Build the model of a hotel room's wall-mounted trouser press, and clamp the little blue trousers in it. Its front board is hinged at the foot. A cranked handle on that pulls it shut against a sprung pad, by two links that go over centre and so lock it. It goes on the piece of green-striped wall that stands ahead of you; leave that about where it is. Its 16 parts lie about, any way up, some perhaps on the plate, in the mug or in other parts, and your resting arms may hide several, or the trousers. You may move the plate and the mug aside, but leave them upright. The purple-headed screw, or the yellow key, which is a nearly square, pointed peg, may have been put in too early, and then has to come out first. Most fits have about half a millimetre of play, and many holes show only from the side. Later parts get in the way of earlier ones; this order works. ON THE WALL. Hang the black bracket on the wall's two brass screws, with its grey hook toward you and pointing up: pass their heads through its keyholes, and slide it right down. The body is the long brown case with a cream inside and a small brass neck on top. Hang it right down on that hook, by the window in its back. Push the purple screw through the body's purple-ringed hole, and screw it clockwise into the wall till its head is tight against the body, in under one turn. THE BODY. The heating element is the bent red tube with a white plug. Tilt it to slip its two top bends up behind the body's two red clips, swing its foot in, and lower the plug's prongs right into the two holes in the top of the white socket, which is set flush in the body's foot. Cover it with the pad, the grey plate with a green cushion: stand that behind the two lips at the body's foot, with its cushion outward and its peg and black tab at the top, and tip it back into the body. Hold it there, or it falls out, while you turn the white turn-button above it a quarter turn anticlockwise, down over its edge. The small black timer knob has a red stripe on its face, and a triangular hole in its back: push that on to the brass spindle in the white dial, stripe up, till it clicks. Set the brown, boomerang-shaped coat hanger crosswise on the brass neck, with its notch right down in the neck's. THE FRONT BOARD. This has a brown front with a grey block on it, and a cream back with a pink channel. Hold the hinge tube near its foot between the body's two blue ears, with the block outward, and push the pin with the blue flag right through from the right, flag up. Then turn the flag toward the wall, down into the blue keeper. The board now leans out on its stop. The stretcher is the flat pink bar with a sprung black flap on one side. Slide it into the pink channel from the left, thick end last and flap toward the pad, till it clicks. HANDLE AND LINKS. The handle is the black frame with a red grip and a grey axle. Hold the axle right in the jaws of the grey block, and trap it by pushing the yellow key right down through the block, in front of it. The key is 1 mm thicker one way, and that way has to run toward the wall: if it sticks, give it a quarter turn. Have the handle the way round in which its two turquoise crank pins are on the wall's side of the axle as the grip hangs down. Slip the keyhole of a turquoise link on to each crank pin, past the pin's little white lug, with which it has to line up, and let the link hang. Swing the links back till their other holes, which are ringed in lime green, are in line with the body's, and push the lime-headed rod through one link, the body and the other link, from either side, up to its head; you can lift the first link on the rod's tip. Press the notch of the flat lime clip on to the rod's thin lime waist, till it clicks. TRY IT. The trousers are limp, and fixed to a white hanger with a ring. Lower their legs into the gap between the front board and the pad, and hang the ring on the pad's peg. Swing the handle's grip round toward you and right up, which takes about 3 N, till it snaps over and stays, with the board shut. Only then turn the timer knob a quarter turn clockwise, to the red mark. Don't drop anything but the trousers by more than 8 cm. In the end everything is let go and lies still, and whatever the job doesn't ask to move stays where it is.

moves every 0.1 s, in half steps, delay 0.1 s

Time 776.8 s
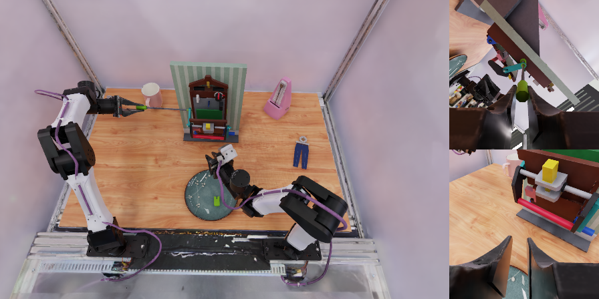C560 R491690356445499583583500555019 L426678401586538533505429571015

L492502502
L496500504
L496498504
L496498506
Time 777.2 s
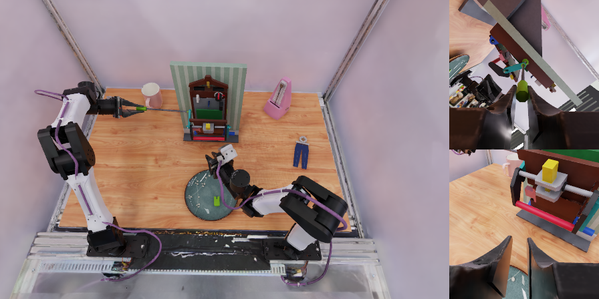C560 R491690356445499583583500555019 L426679400586540532506430571015

L496498506
L496498506
L496498506
L496500504
L496504502
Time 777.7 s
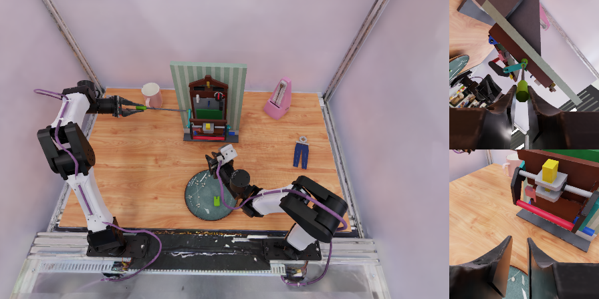C560 R491690356445499583583500555019 L425678400586540533506429570015

L498506502
L498504502
hold
L498496500
